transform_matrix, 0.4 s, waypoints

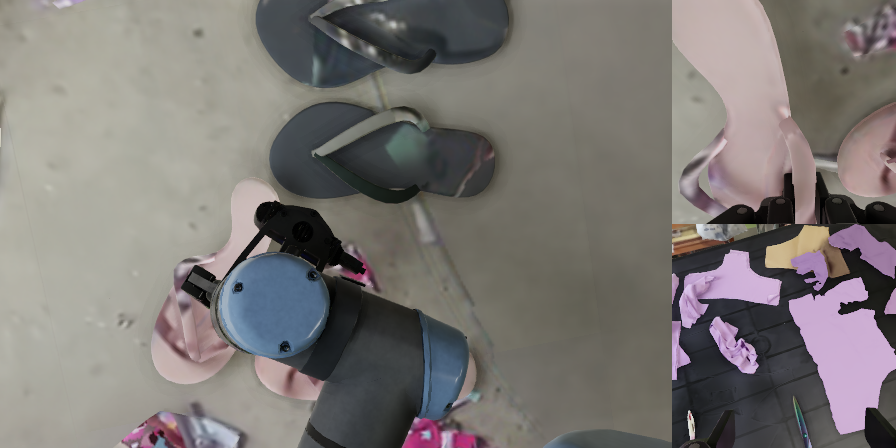R 374 -362 432, 51 1 -86, 1 -100 -1, 88. L 250 766 -628, -24 6 -97, -51 -86 7, 16. Camera 468 786 368, -12 -12 -99, 3 -99 11
right matrix: 0.861 0.008 0.508 0.374 0.003 -1.000 0.011 -0.362 0.508 -0.008 -0.861 0.432; gripper: 0.088
left matrix: 0.827 -0.510 -0.237 0.250 -0.511 -0.857 0.062 0.766 -0.235 0.070 -0.969 -0.628; gripper: 0.016

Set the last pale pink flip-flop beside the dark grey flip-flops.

left matrix: 0.352 -0.934 -0.068 0.261 -0.907 -0.358 0.223 0.683 -0.233 -0.017 -0.972 -0.620; gripper: 0.000
